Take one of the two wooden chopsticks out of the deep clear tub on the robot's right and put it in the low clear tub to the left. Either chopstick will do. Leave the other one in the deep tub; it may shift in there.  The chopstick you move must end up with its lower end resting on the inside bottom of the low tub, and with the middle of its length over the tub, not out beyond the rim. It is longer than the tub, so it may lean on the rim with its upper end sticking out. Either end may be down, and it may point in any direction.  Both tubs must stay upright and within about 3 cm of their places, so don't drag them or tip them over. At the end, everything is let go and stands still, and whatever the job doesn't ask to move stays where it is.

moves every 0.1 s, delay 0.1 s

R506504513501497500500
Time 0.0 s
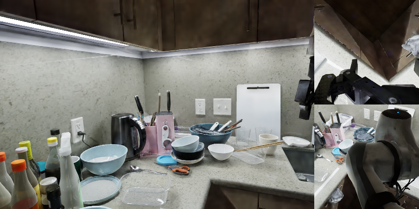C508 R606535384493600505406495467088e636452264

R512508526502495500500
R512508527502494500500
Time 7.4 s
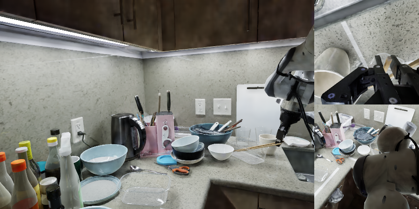C508 R638586474481597518431500428020e613479357

R500501499499500500480
R500500499499500500483
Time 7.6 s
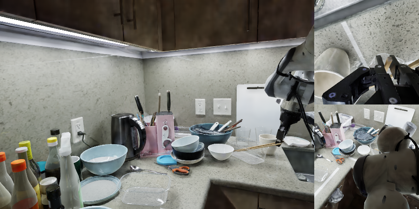C508 R638586474481597518431500428012e613479357

R500500499500500500494
hold
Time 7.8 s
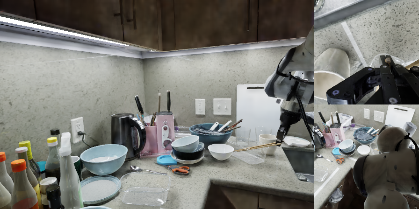C508 R638586474481597518431500428005e613479357

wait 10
R500484499
R500469499
R499451497
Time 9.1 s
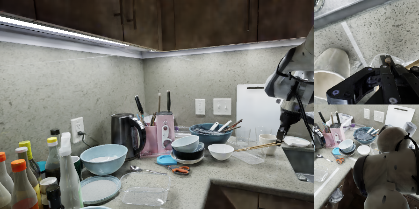C508 R638586474481596518431500428004e613478357

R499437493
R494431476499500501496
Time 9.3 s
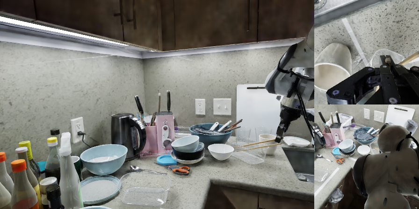C508 R638580475481596520431501427003e613476356

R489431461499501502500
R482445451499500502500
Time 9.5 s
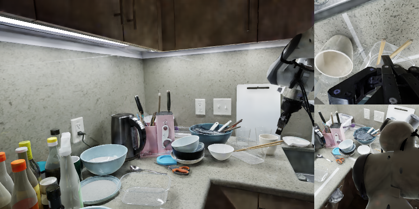C508 R638570474480596521432502427000e614472352

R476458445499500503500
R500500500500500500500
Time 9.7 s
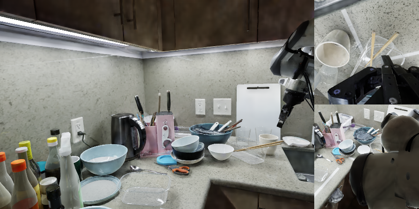C508 R636562469478595522433502426000e614466346

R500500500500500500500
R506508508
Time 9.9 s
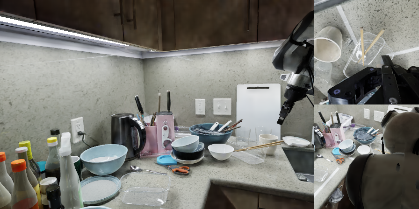C508 R634558466477595523433501426000e614462342

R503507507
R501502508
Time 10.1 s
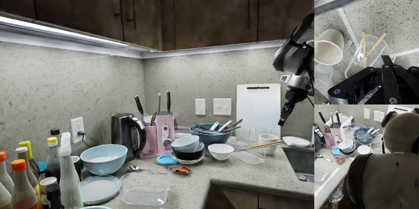C508 R635560466477595522433501426000e614463342

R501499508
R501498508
